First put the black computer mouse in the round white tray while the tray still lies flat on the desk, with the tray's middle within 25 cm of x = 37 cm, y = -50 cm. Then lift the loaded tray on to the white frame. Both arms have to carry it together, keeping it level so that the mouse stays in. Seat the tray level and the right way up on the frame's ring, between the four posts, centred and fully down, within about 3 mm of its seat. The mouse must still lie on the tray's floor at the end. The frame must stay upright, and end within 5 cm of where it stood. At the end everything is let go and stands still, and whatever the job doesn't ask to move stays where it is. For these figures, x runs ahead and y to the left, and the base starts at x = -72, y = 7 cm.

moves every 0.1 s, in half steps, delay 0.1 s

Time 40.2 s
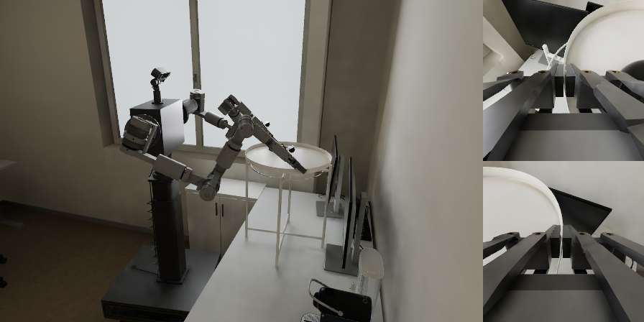C520 R571631580574566514518501402003e469638567 L550630686568572514519501402002e497614730 E500536

B500505506
hold
hold
hold
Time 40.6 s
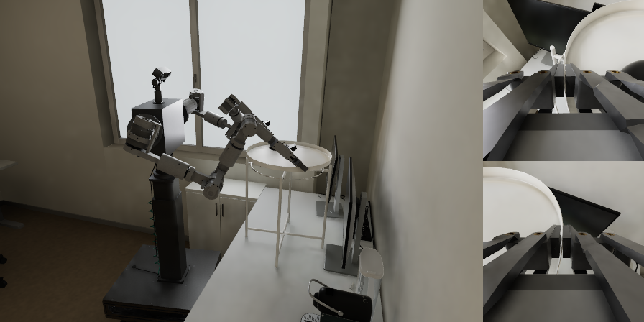C520 R573631585574566515519501402003e472638570 L551629691568572515521501402002e497615734 E500536

hold
R502502512 L502502512
R503504524 L501502524
R505510536 L503506538
R506516544 L506510546502500502498
R506522546 L506520546e520510544
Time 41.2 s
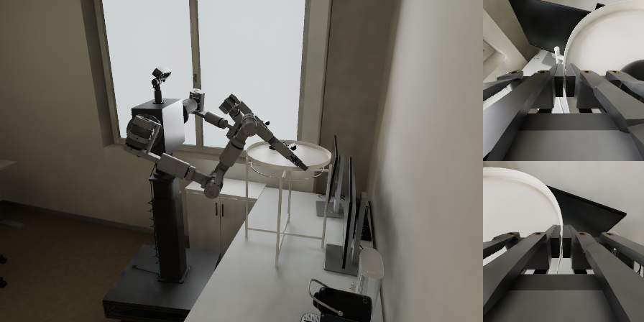C520 R574632590574566515519501402003e471639573 L551630696568572515520501402003e498617738 E500536

R504528542500500502498 L506526542e518514546
R502530526 L504528528
R502528512 L502528514
R500516502 L501518506
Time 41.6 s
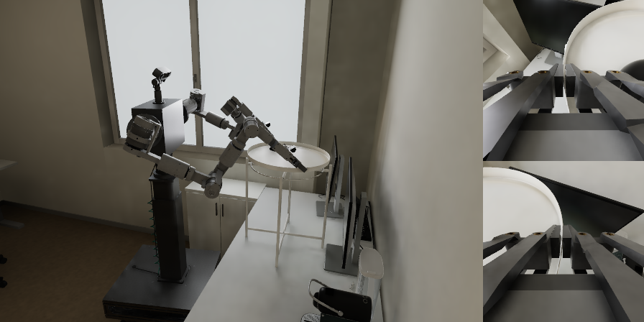C520 R575637597573566515519501402003e470641577 L552635703568572515520502402003e501620745 E500536

R500506500 L500506502
hold
hold
R500508502 L501508504
R501516504 L501514504
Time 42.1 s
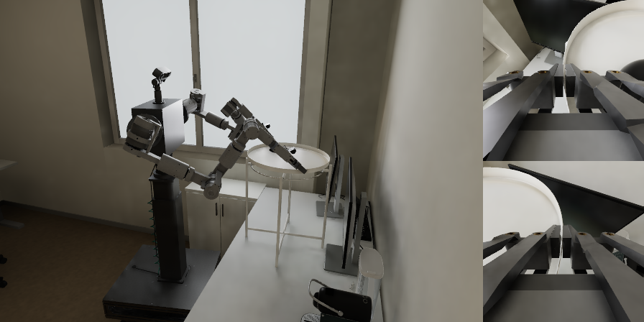C520 R575639598573566515520501402003e469642577 L552637703568572515520502402003e501621746 E500536

R500518502 L501518504
R500518500 L500518502
R500518500 L500518500
R500518500 L500516500
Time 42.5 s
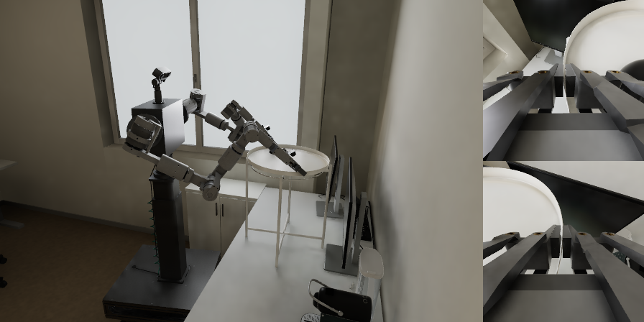C520 R575642598573566515519501402003e467644577 L552640704568572515520502402003e500623747 E500536

R502512500 L502512500e506496511
R506506497 L506508499e508492511
R504506497502500498498 L504508501500500498498
R500506500501500496498 L500510502499498496498
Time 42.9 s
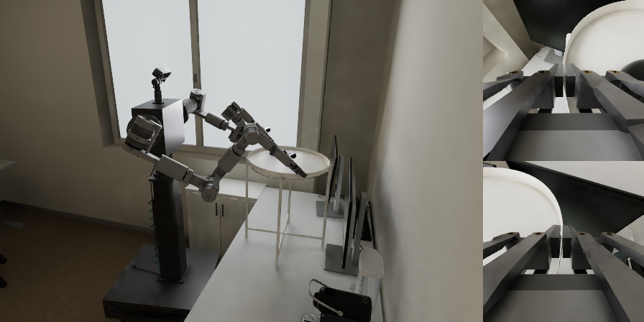C520 R576644598573566515520501402003e466646577 L553642704568572515520501402003e501624749 E500536

R498508500 L500512500499498496498
R498508500499500496498 L500512500
R498512500 L498514502
R498514500 L496514503
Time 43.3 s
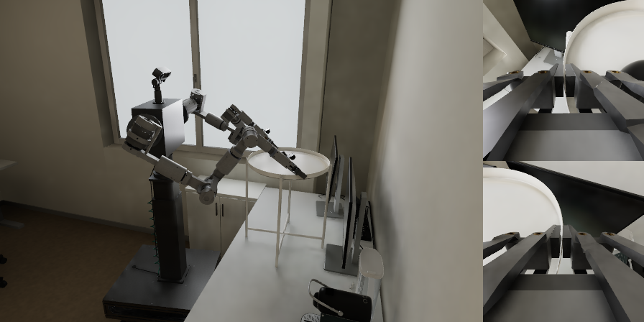C520 R575646598575564516520501402003e464648577 L553644704569571515521501402002e500626750 E500536

R498512498 L498514500
R500512498 L500512500
R500508500 L500508502e505498509
Le505496509
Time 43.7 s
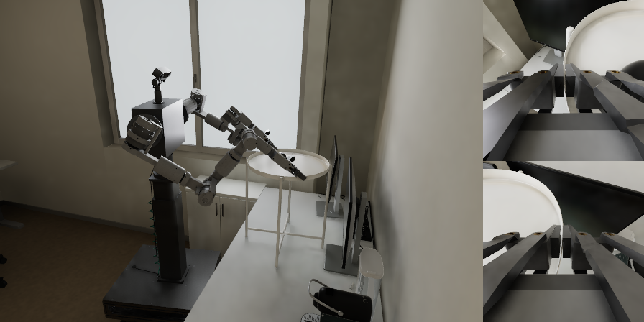C520 R575647598576564516520501402003e462650577 L553646704570570515521500402002e500627750 E500536

hold
hold
hold
R500502498500500500529 L498502500500500498530
R500500500500500500529 L498500500500500498530
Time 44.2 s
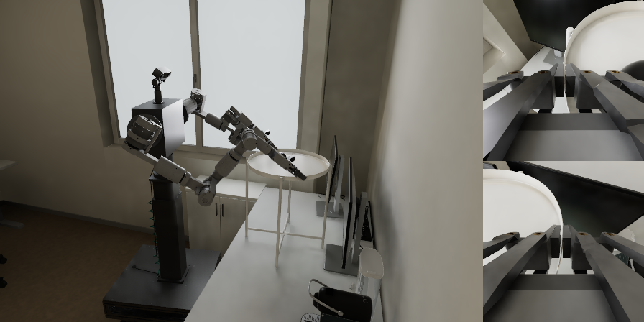C520 R575647598576563516520501402005e462650577 L553646704570570515521500402004e500627751 E500536

R500500500500502502525 L500500500500500500525
R500502498500502502506 L500500500500500500507
hold
hold
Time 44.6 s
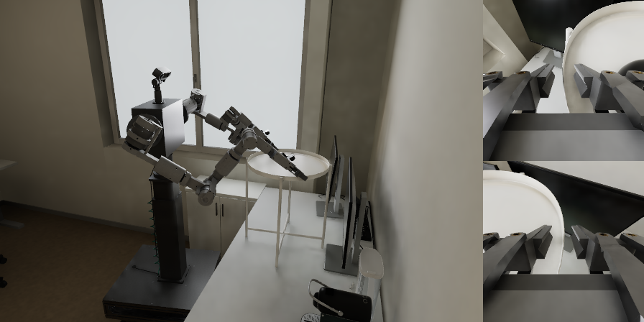C520 R575647599576563516520500402031e463650577 L553646704570570515520501402031e501626751 E500536

hold
R498482500 L498482500
R496462499 L496464503
R483448496500500498505 L483450506500500500506
R469446494500500498505 L471446510500500500506
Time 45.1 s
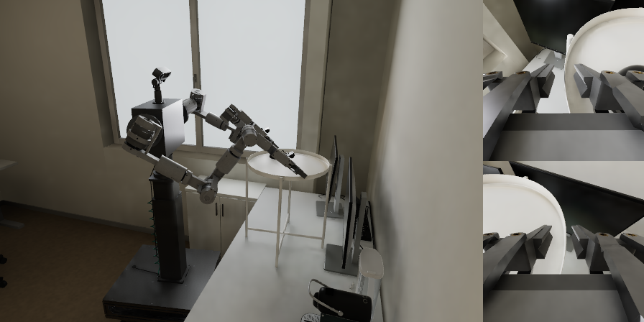C520 R574642599575564516521500402031e465647577 L552641705570569516521501402031e501624750 E500536

R456456490500500500520 L459454514500500498520
R448464487500500500517 L450464519500500500517
R450478489500500500520 L452476519500500500520
R456488492500500500511 L458486516498500500511
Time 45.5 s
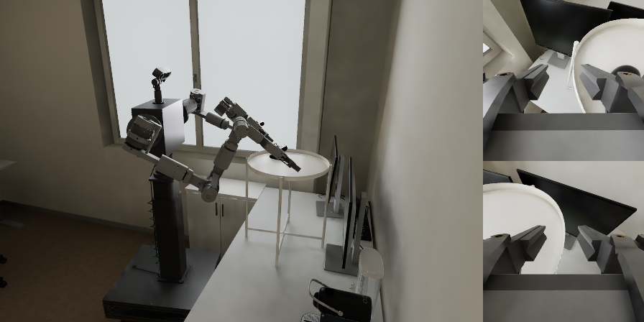C520 R565634597576563516521500402051e466645577 L544633709570569516521501402050e501621747 E500536

R477494495500500500507 L477496507500500500507e502494500
R495500497 L494500501e507492505
hold
hold
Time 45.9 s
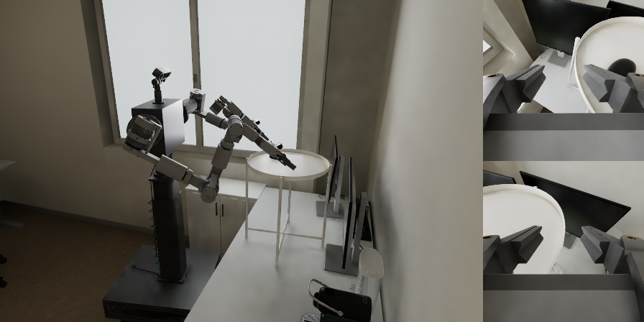C520 R560632596576563516521500402059e466646576 L538632709570570515521501402058e501620745 E500536

hold
hold
hold
hold
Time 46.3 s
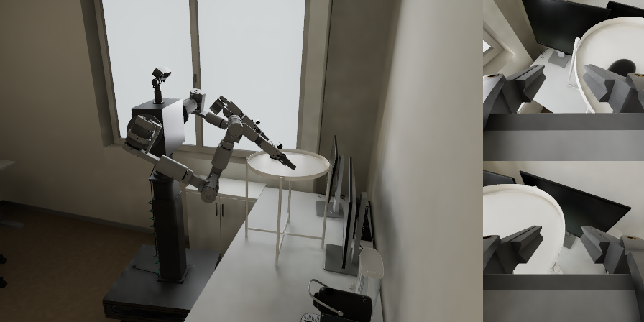C520 R560632596576563516521500402059e466646576 L539632709570570515521500402058e501620745 E500536

hold
hold
hold
hold
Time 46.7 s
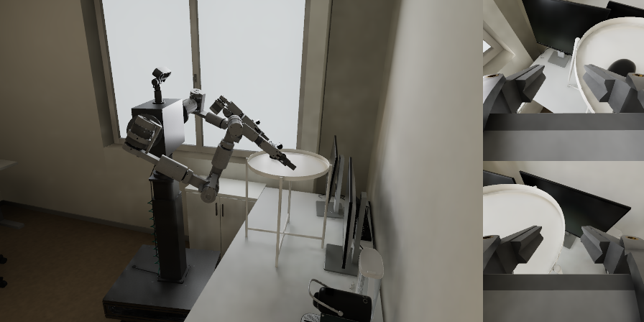C520 R560632596576563516521500402059e466646576 L539632709570570515521500402058e501620745 E500536

hold
hold
hold
hold
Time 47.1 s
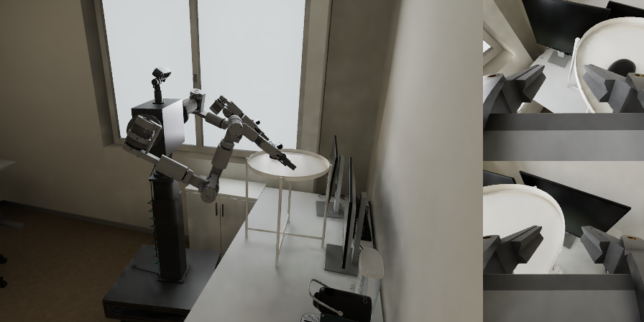C520 R560632596576563516521500402059e466646576 L539632709570570515521500402058e501620745 E500536

done
